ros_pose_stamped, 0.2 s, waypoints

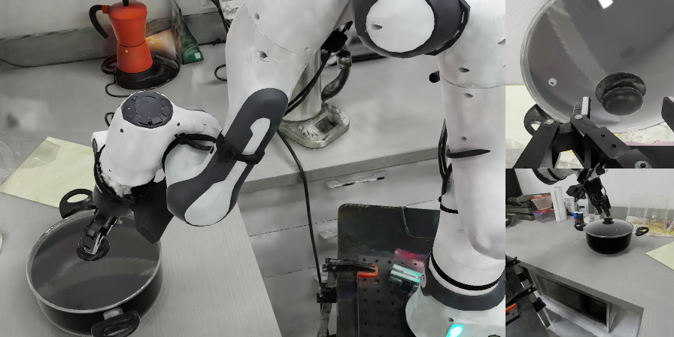R 614 -35 178, 38 -10 -92, 26 97 0, 69. Camera 270 659 991, 8 -74 -67, -99 -11 0
pose: {position: {x: 0.6140, y: -0.0353, z: 0.1777}, orientation: {x: 0.128, y: 0.972, z: -0.026, w: 0.197}}
gripper: {position: 0.0693}

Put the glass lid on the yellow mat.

pose: {position: {x: 0.6359, y: -0.0374, z: 0.1586}, orientation: {x: 0.124, y: 0.970, z: -0.025, w: 0.209}}
gripper: {position: 0.0700}
